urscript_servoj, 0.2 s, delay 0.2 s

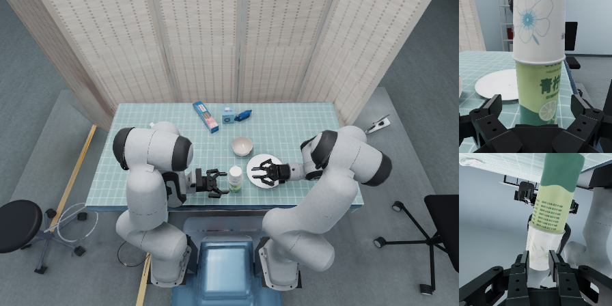R joints -37 26 12 -144 59 84 -46, 327 -136 163, -10 99 8, -97 -8 -23, 25. L joints -23 20 17 -161 -105 94 133, 303 0 92, 15 -97 -18, -99 -15 0, 85. Camera -170 -20 1188, 51 1 -86, 3 -100 0
servoj([-0.6401, 0.4465, 0.2156, -2.5076, 1.0383, 1.4669, -0.7949]) # right
rq_move(179) # right
servoj([-0.4039, 0.3498, 0.3053, -2.8057, -1.8329, 1.6486, 2.3272]) # left
rq_move(0) # left

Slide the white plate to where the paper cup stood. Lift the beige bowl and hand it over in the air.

servoj([-0.6603, 0.4281, 0.2000, -2.4917, 1.0088, 1.5154, -0.9072]) # right
rq_move(178) # right
servoj([-0.3673, 0.1974, 0.4007, -2.8299, -1.6447, 1.7718, 2.1907]) # left
rq_move(159) # left
